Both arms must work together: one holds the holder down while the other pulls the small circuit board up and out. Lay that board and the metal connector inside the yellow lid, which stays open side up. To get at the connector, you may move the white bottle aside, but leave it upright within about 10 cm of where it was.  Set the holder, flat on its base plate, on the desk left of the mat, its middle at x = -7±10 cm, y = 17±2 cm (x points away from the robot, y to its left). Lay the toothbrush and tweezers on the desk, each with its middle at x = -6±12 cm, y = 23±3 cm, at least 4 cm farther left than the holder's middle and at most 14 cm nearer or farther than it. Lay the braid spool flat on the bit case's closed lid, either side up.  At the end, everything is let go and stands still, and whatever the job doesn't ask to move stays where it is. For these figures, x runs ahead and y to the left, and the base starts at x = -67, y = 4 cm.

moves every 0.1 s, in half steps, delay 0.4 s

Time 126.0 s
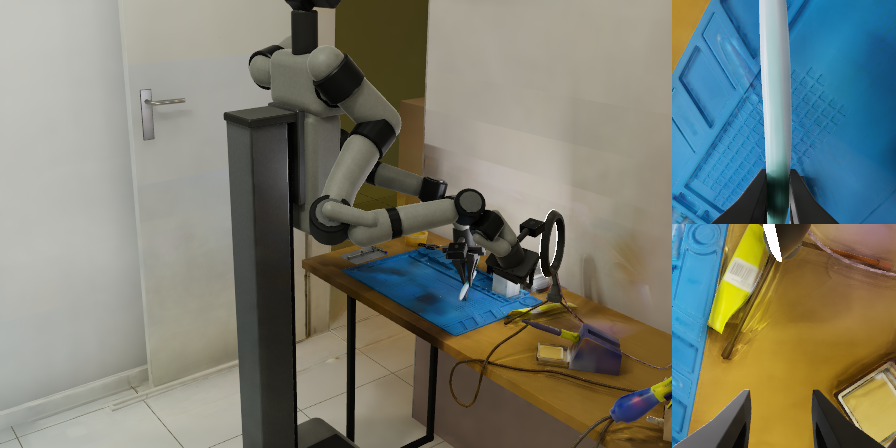C519 R603664631544580540566501425030e495618611 L579685675506596474409516537010e498610728

L460510545505506504500
L462508539503506502490
L458500538500510503490
L447502555502512504504
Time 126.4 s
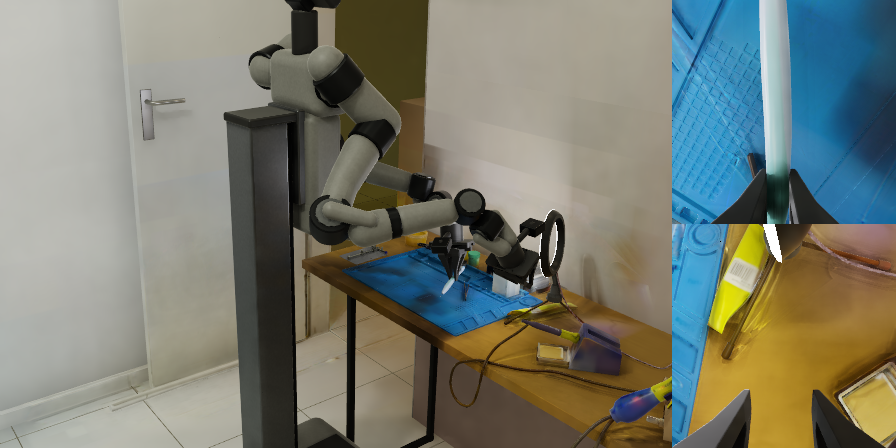C519 R603664631544580540566501425030e495618611 L572684683504597475411515542010e492611737

L461508543505506504500
L464504540503506502500
L458498541502508501490
L447502555503510502490
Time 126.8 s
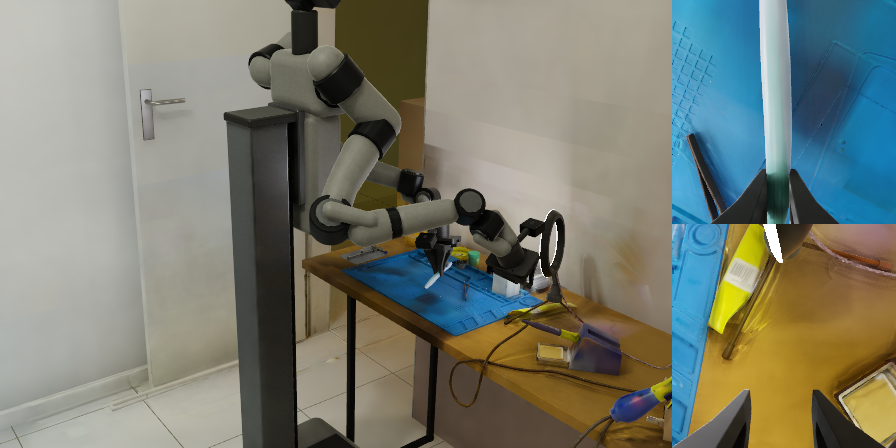C519 R604664631544580540566501425030e495618611 L564685691501597476413513548010e486609745

L462508539503506502504
L465504536502508501500
L459498537499510502500
L447500555500510503490
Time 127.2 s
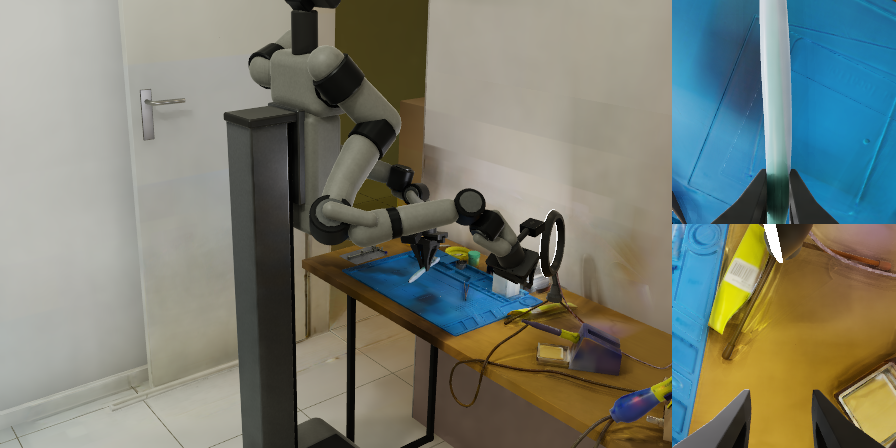C519 R604664631544580540566501425030e495618611 L556685700499597477415511552010e480607752

L467504540
L469502537502506501504
L462498539500510500500
L450500558502510501500
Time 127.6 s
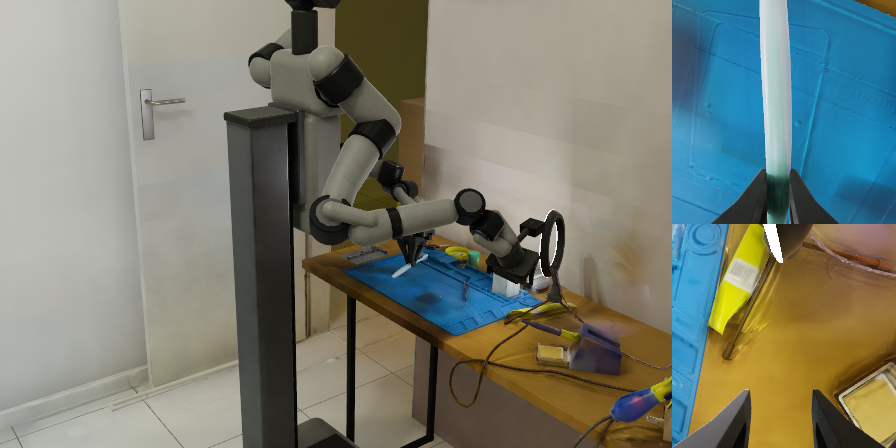C519 R604664631544580540566501425030e495618611 L549685707496598478418509557010e475604757

L465504542502504501490
L468500536502504501490
L461498538500508500504
L447500555500510503500
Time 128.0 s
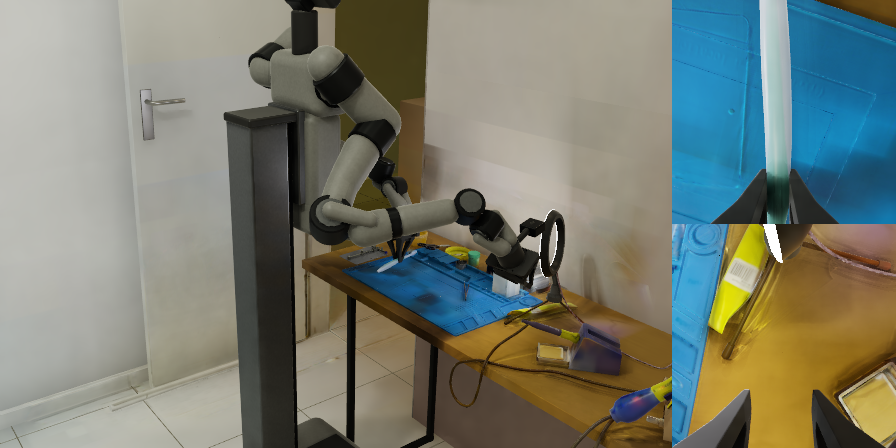C519 R604664631544580540566501425030e495618611 L540686717493598480422507562010e470599763

L463504537500506503500
L467500533502506501490
L462500539500508500490
L446502557502510501504
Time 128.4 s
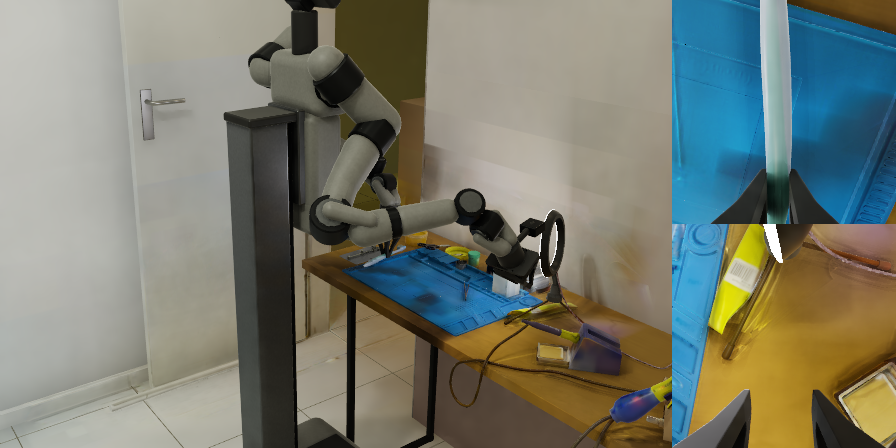C519 R604664631544580540566501425030e495618611 L533686726491598481425506566010e465594767

L465504542503506502500
L467502540503506502500
L460500542502510501490
L445504561503510502490
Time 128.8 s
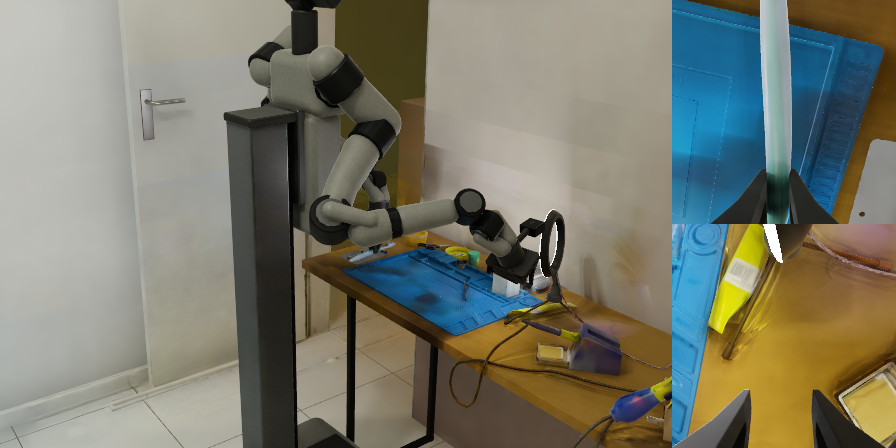C519 R604664631544580540566501425030e495618611 L526686732489598481428505569010e461590770

L464504540502506501504
L467504540502504501500
L460500545502508501500
L447502562503510502490
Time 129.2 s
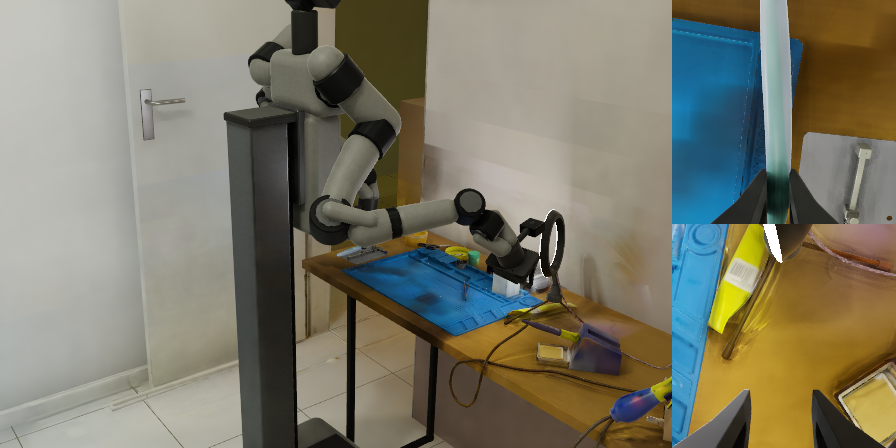C519 R604664631544580540566501425030e495618611 L517686741487598483432503574010e457585773

L465504546503504502490
L468510538503504502504
L471512538502506501500
L465516546502506501500
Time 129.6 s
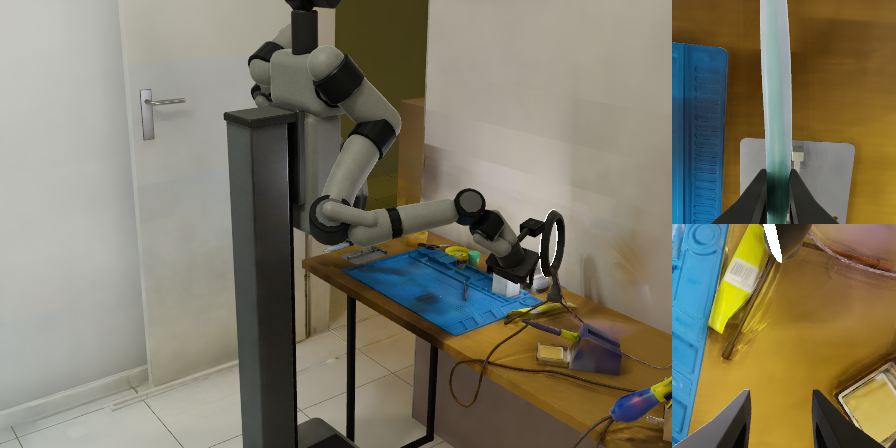C519 R603664631544580540566501425030e495618611 L511686748485598484436503577010e454581774

L477510530502502501490
L491518511
L497528500498500499504
L498532499
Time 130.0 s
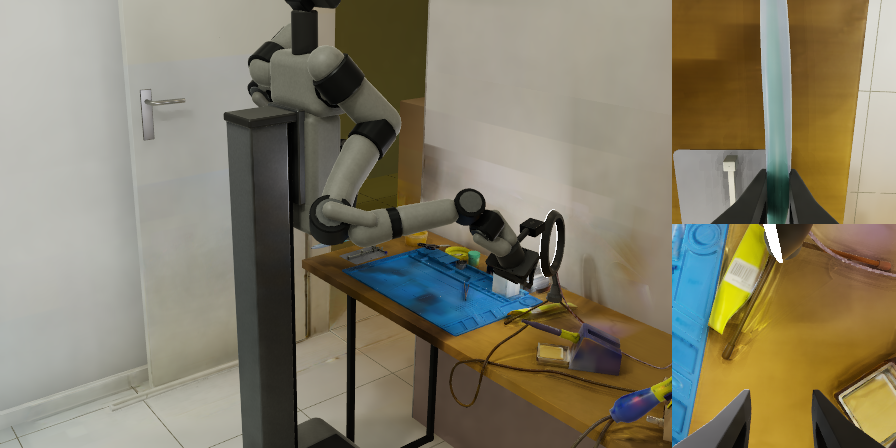C519 R604664631544580540566501425030e495618611 L503688756483598486440501580010e452579775

L501520496
L504514498500500500490
L506514499
L504518498500500500504
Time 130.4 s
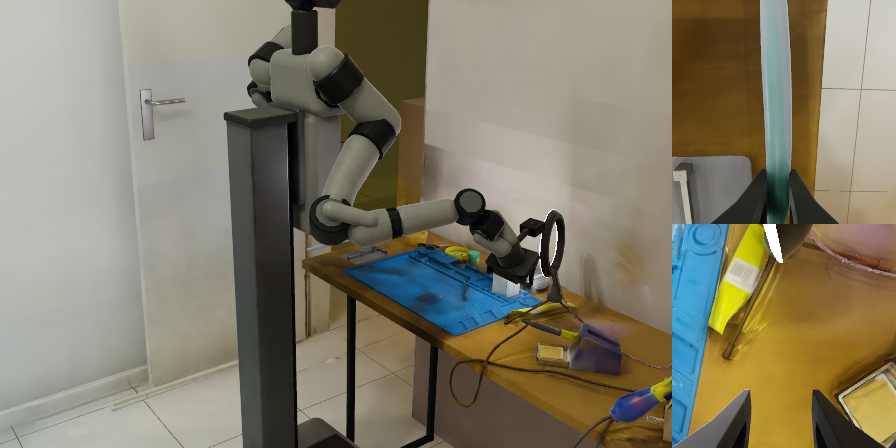C519 R604664631544580540566501425030e495618611 L499692761482598488441499580010e452580775

L502518497
L504512498
L504512498498502499490
L506512499
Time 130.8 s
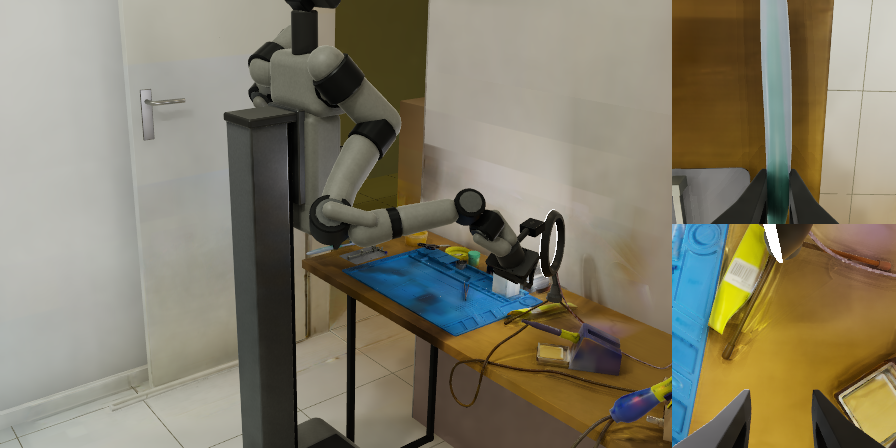C519 R604664631544580540566501425030e495618611 L499695761482598488441499580010e453582774

L504510498498500499516
L504504495498500499516
L503502500500500497514
hold
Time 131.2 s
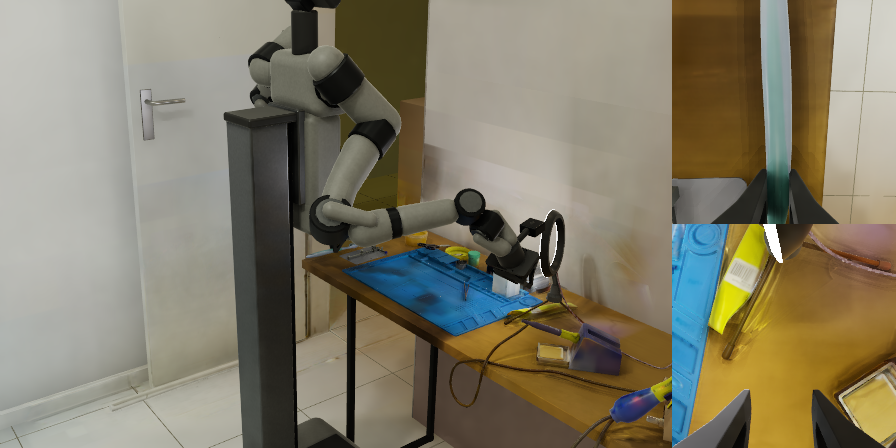C519 R604664631544580540566501425030e495618611 L499697761482598488441499581010e454584773

L504502498
hold
hold
hold
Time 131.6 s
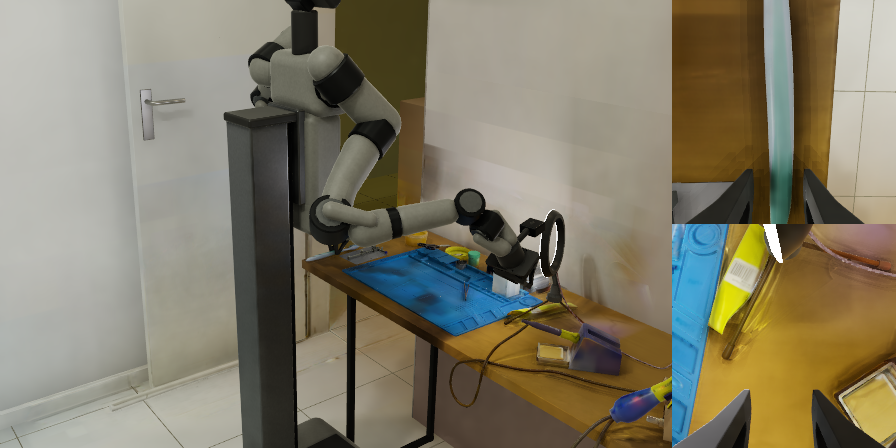C519 R604664631544580540566501425030e495618611 L500698760482598488441499581024e454585773

hold
hold
hold
L496490505
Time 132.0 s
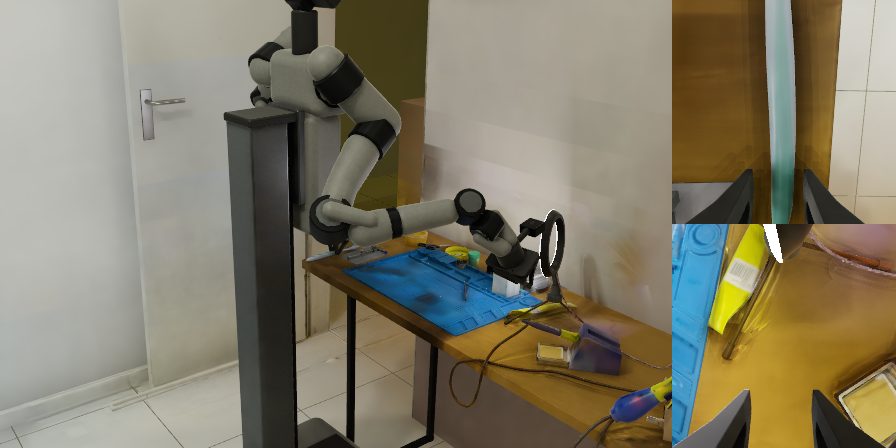C519 R604664631544580540566501425030e495618611 L500698760482598487441500581024e454585773

L493482509
L491464511
L493452509
L509442495502496501500
L522438482506492499500
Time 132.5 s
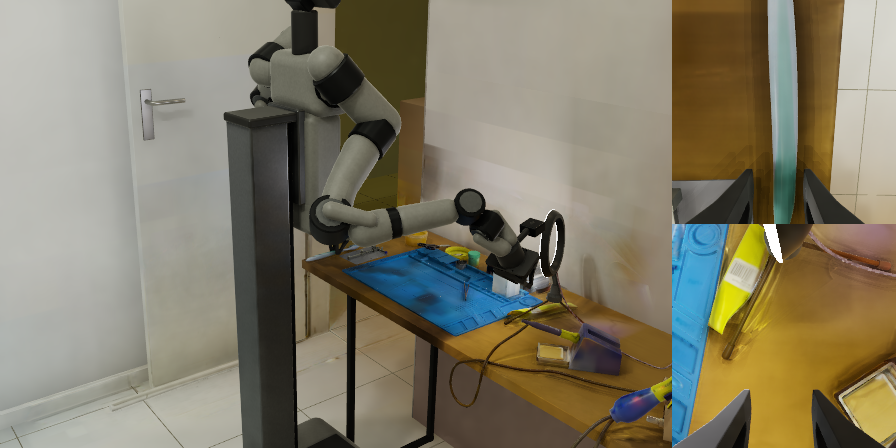C519 R604664631544580540566501425030e495618611 L500697760483598488441500581024e453584773

L540460465506490495500
L547488458506488495500
L548504454506486495500
L533502454500492497500
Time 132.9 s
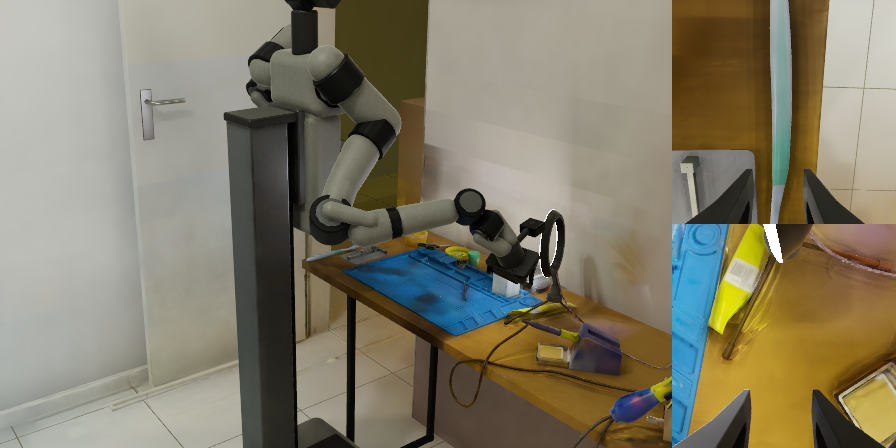C519 R604664631544580540566501425030e495618611 L501688760484598488440500580024e451578775

L533502454501492498500
L542504459507488498500
L555502439505488494500
L534500450501494496500
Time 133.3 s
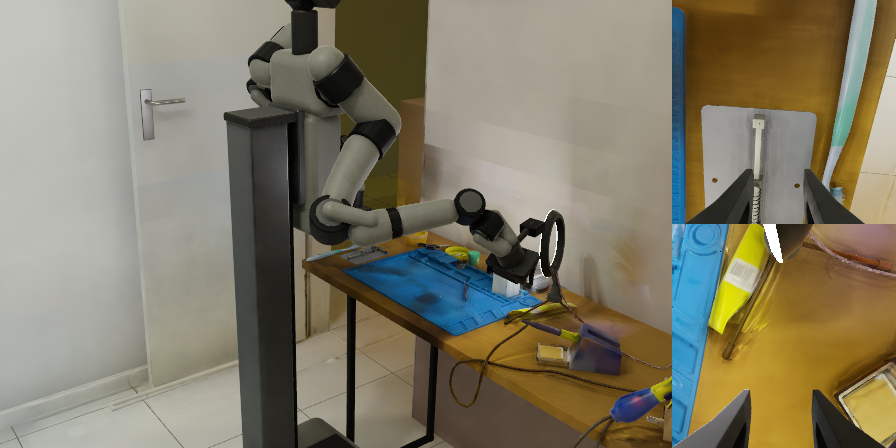C519 R604664631544580540566501425030e495618611 L511684753490599492433499574024e452578775

L529502459502492497500
L539504459505488496500
L554504440505488494500
L534502453501494496500
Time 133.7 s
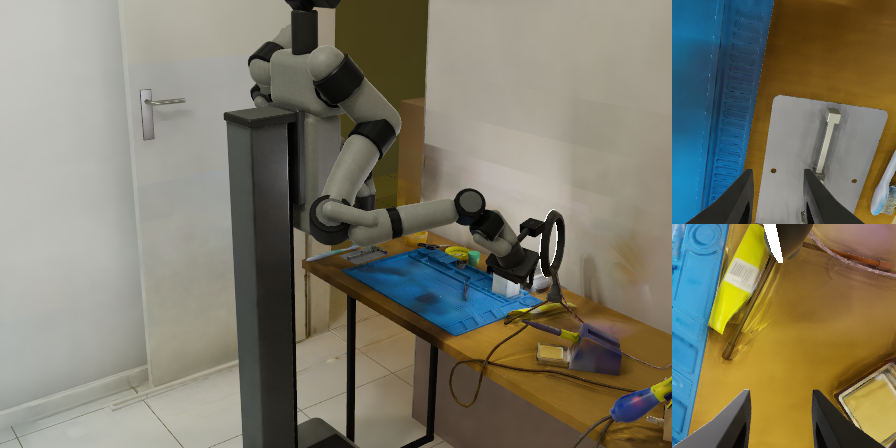C519 R604664631544580540566501425030e495618611 L520685745494600495428499569024e454583773

L532502459502494497500
L541504461508490496500
L554502443506488495500
L531504456501492498500
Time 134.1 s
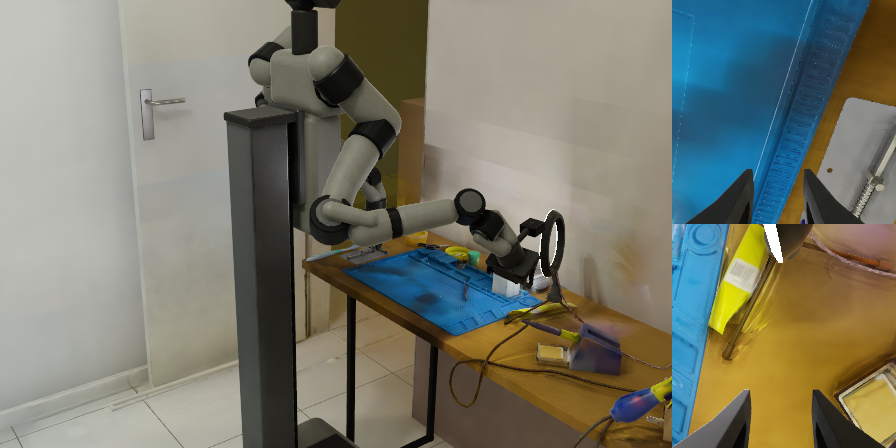C519 R604664631544580540566501425030e495618611 L528685737498600497422500563024e458589771

L530506465504492498500
L540508465508488496500
L551504444506488495500
L531502453502494497500
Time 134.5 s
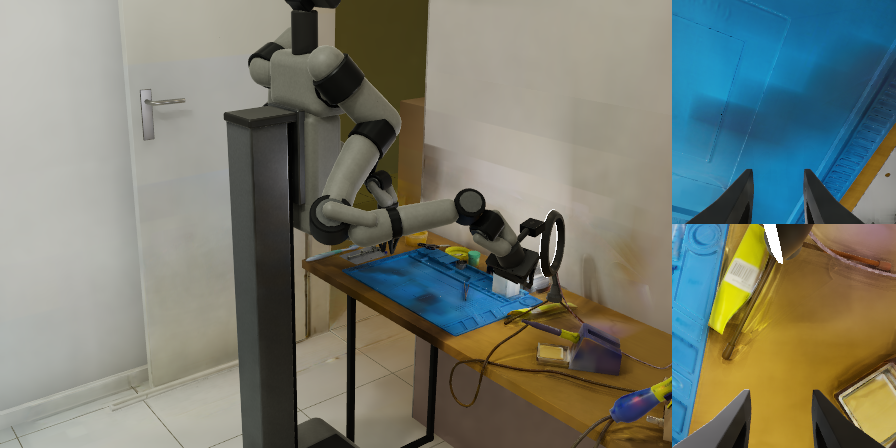C519 R604664631544580540566501425030e495618611 L537685729503600501418502557024e462595766

L532504462502492497500
L539508462507488498500
L553504445506488495500
L535500454502494497500
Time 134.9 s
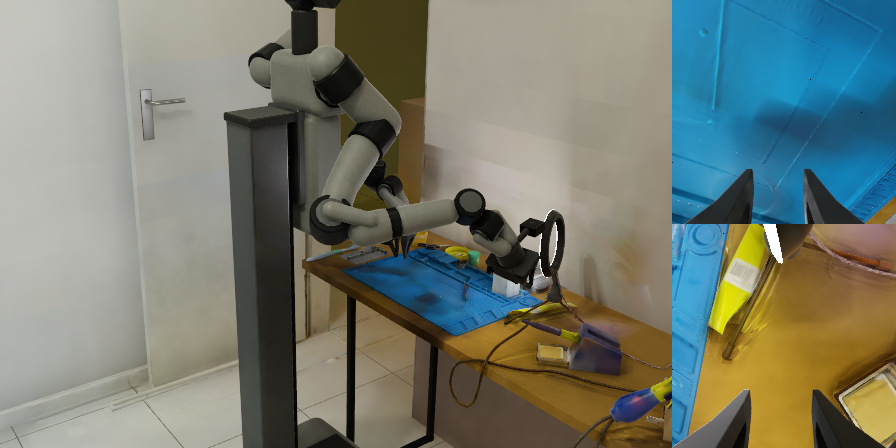C519 R604664631544580540566501425030e495618611 L545686722506600505414503551024e467602761

L533504460502492497500
L541508463507488498500
L553506445506488495500
L535498454502494497500
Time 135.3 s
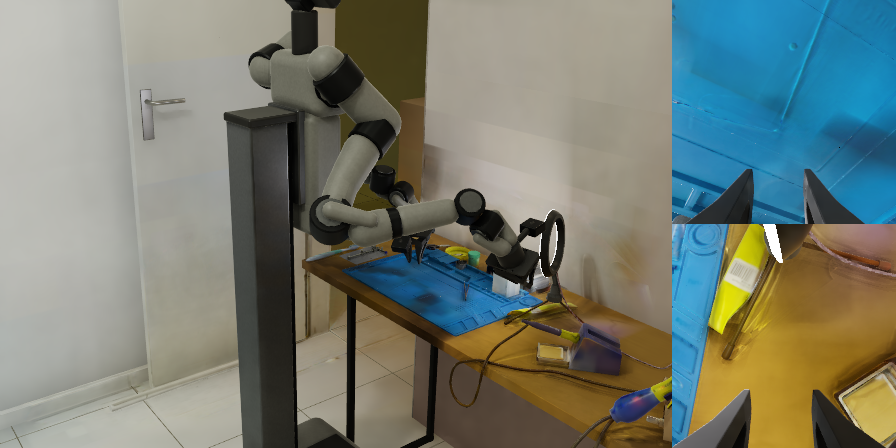C519 R604664631544580540566501425030e495618611 L554686714510599510411504545024e474607753

L533502460502492497500
L542508465505488496500
L553506450506486495500e557504436
L539498459502492497500e543496457
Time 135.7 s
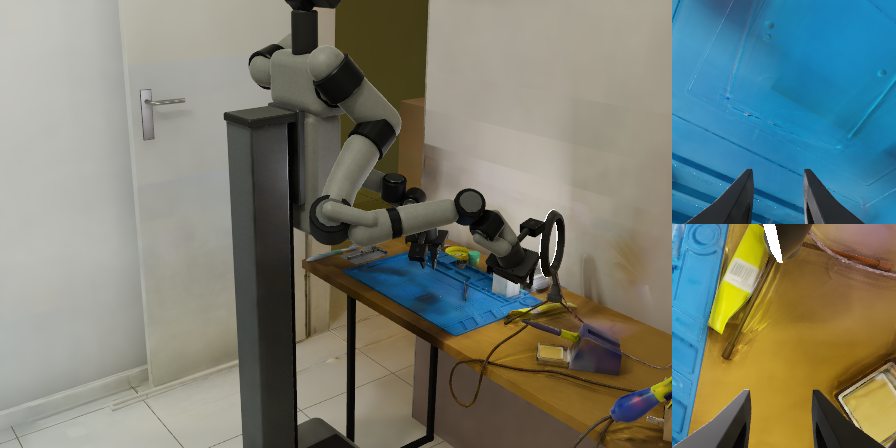C519 R604664631544580540566501425030e495618611 L563687707512598514408506538024e481612744

L536498467504494495500
L535502474504492495500
L532506472502492497500
L532498472502494497500
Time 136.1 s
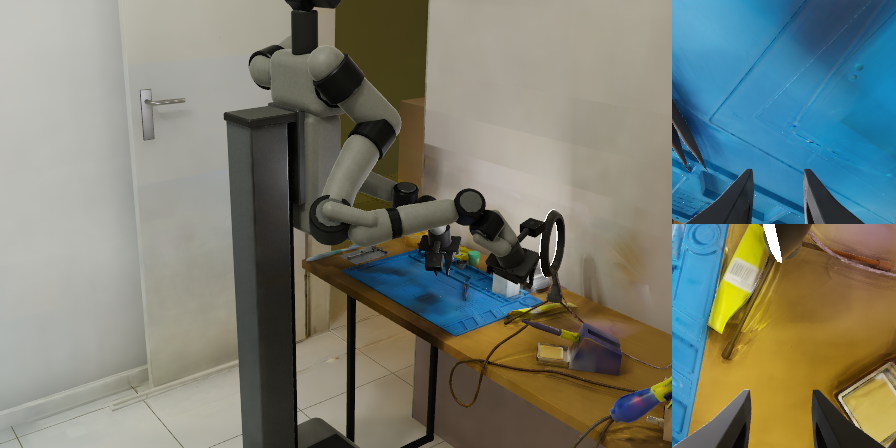C519 R604664631544580540566501425030e495618611 L570689700514597519405507531024e488613735

L526500480502494497500
L518500486
L513500490
L514502495501496498500
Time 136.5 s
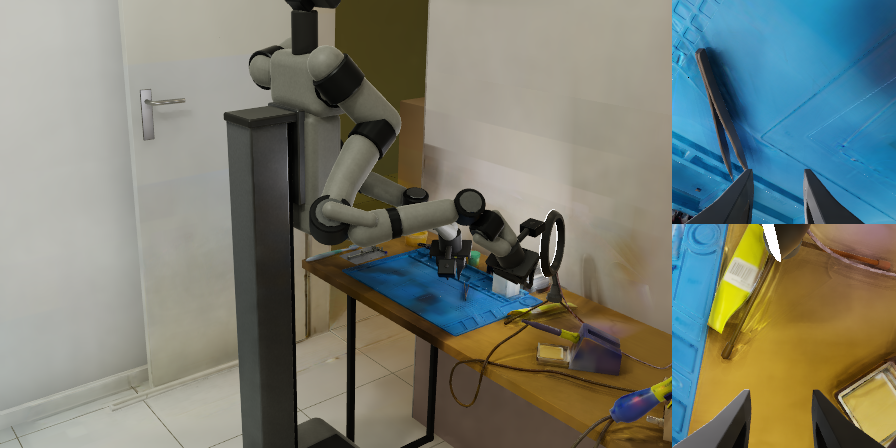C519 R603664631544580540566501425030e495618611 L577689695516596523404509527024e494613727

L513502493
L513502490501496498500
L515500491
L510500493
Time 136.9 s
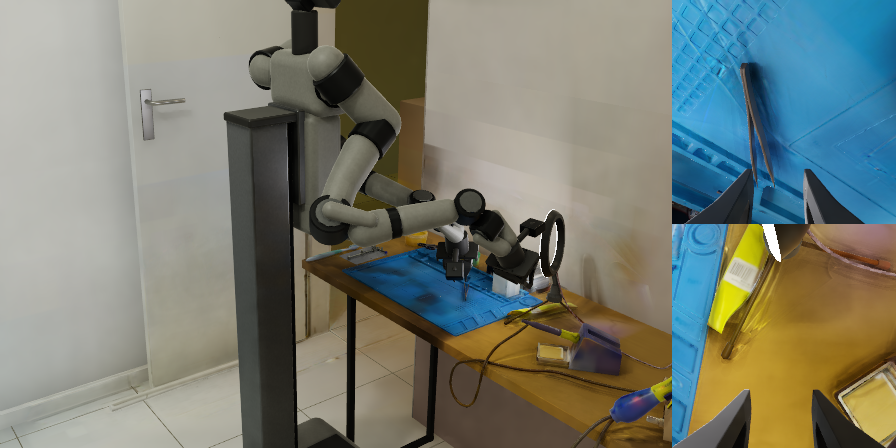C519 R603664631544580540566501425030e495618611 L580689692516596524404510525024e497612723

L504500498
hold
hold
hold
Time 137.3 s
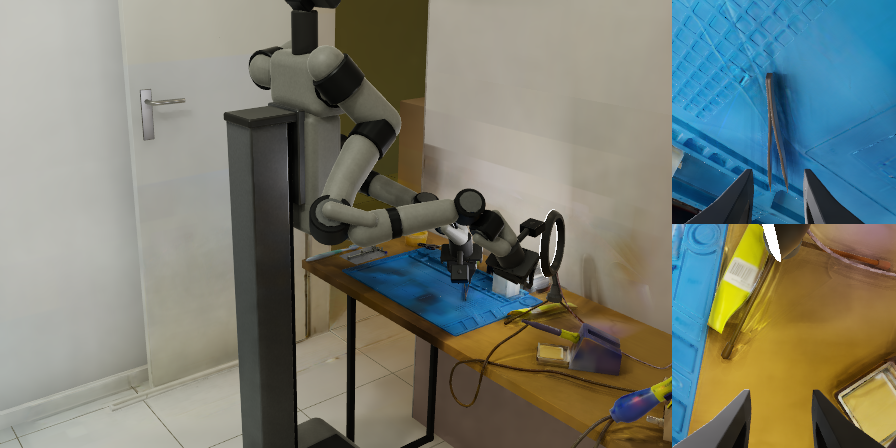C519 R603664631544580540566501425030e495618611 L582689691517595525403511523024e499611719

L502512497500498500500
L503520492502496501500
L502516491
L505510491
L506510495
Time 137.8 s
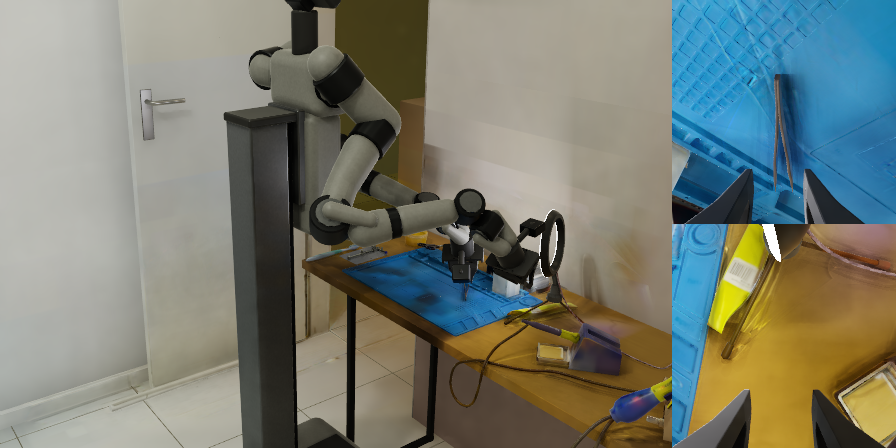C519 R603664631544580540566501425030e495618611 L583689690518595525403512523024e500611719

L501514496
L499512494
L502510497
L501512498
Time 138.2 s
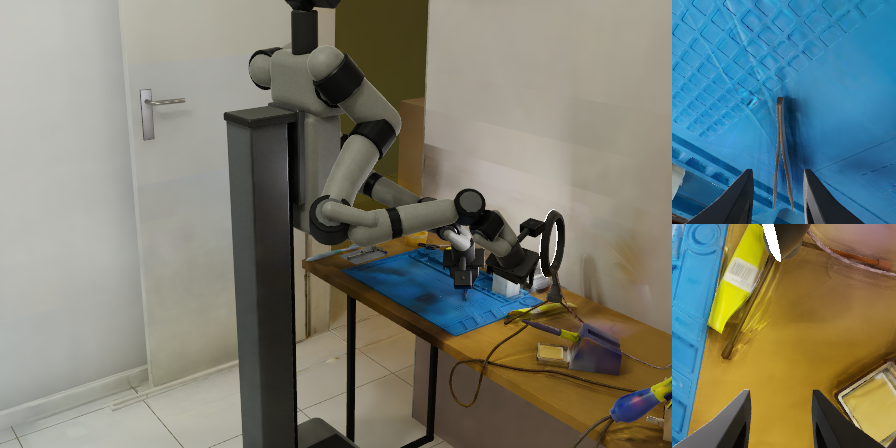C519 R603664631544580540566501425030e495618611 L583693689517595526403511522024e501610715

L500512497
L501506496497500500475
L502500497497500500475
L502498497500500500488
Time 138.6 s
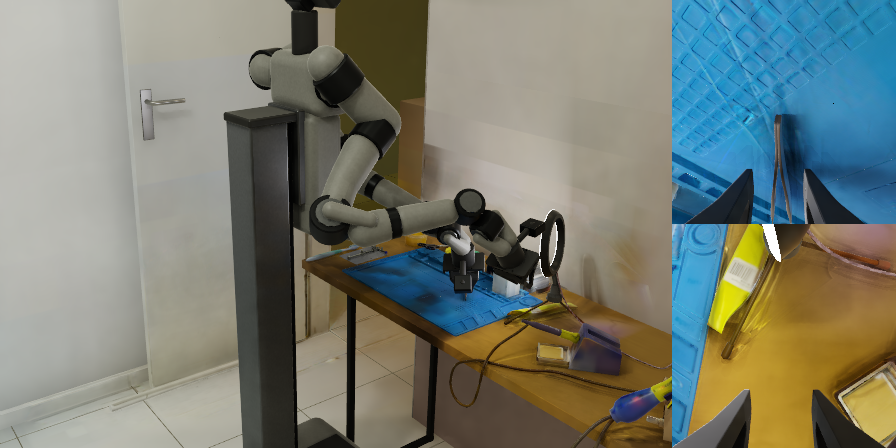C519 R603664631544580540566501425030e495618611 L583696689517595526403511521024e502610713

L502498497
hold
hold
hold
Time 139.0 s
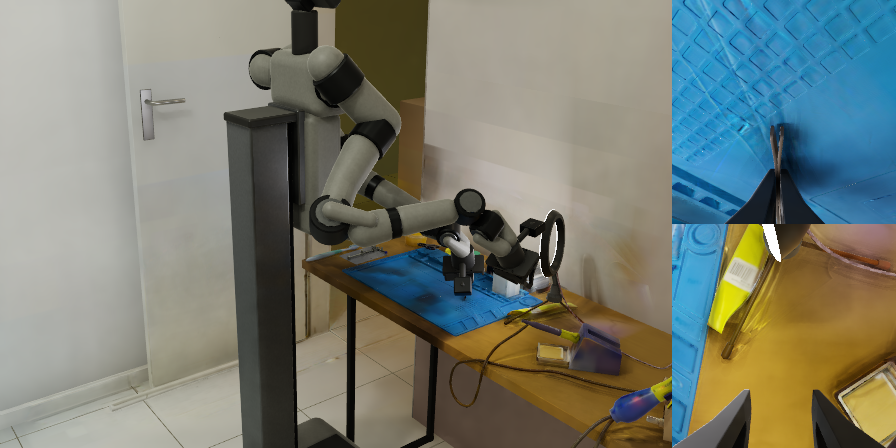C519 R603664631544580540566501425030e495618611 L583697689517595526403511520002e503609712

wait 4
L497482498
L492464494
L480450510500504500498
L464450533500506503498
Re496508515 L465472539502504504498
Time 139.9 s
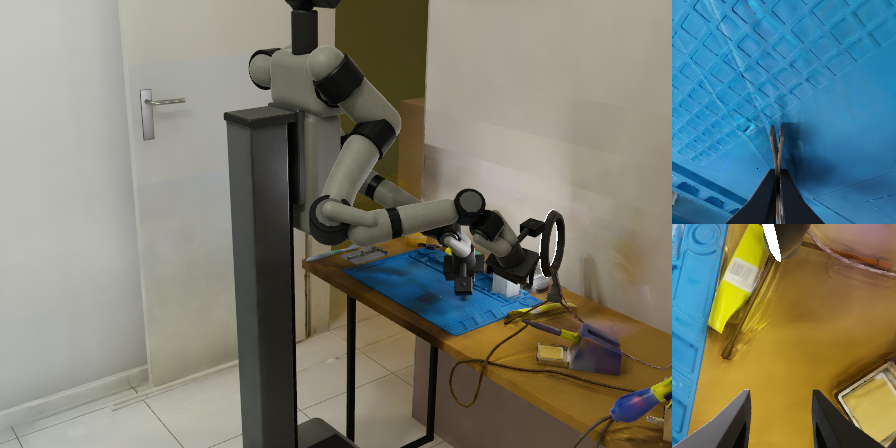C519 R603664631544580540566501425030e495618611 L584696689517595526403511520002e503610713

Re497510518 L464496550504508505498
L458504558502512504498
R499500504 L452506572504514505498
L464510550502508504498
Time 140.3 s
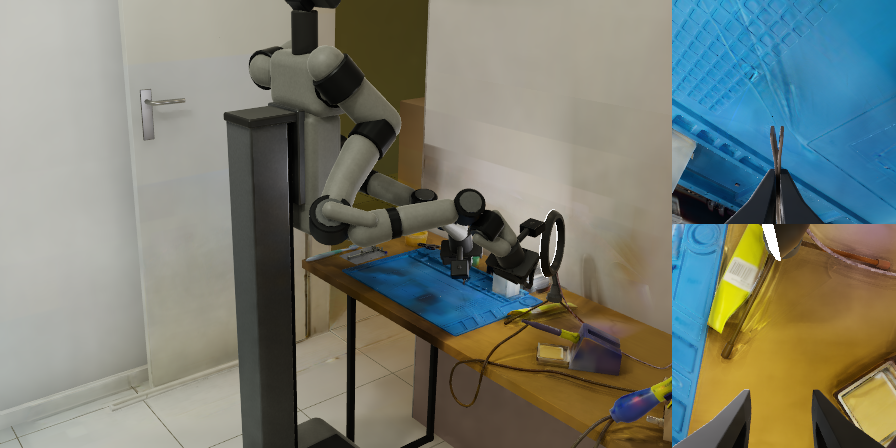C519 R603664631544580540566501425030e495618611 L581685690518595525404512524002e497612722

L467508546502508504498
L467502550500512503498e475478562
Re498508516 L461502571502514501498e468470574
Re497510518 L469504554503510502498
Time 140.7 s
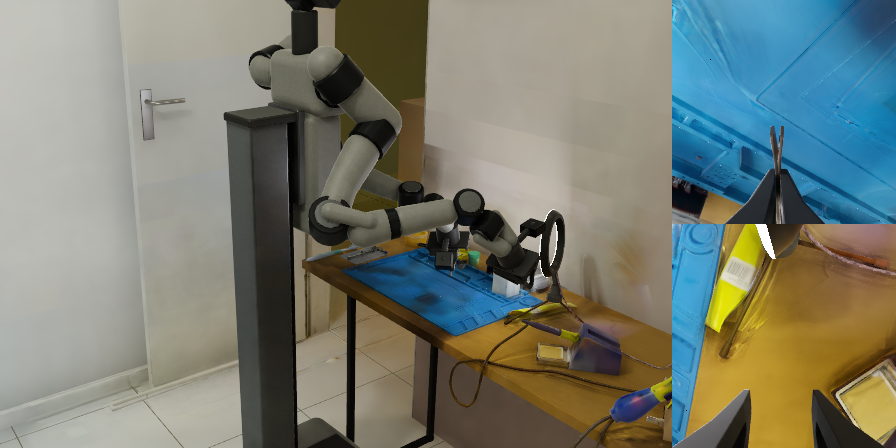C519 R604664631545580540566501425030e495619613 L575685701518595525405510531002e491612734

L468504548502510504498
L465500546499514502498
L459502567500514503498
L466508554502508504498
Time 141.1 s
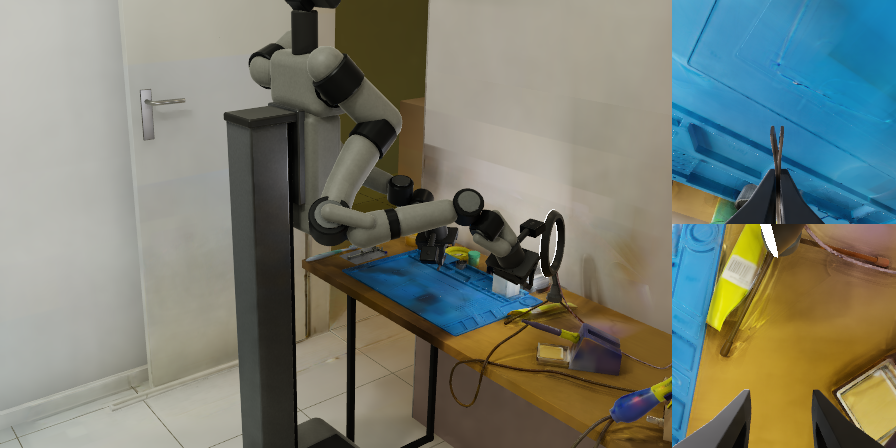C519 R603664631544581539566501425030e495620614 L569685712519595525408509537002e486608745

L469504547502508504498
Re498508516 L468498548499512502498
Re498510519 L460500568502514501498
L466504554502508504498
